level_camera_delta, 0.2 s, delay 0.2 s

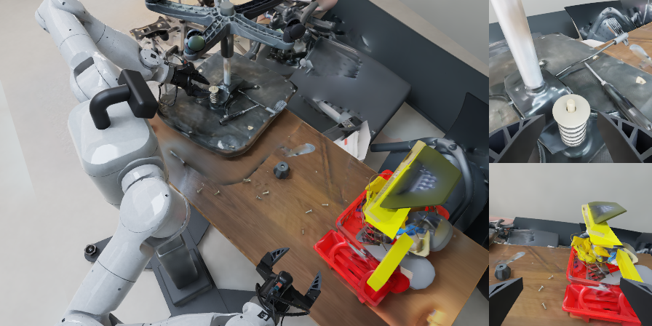R 142 884 265, 60 29 74, 78 -2 -63, 90. L -143 1046 1021, 80 57 15, 18 0 -98, 59. Camera 1216, 0 84 54, 100 0 0

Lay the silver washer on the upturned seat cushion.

R500500500500500500499 L520512502499500499492
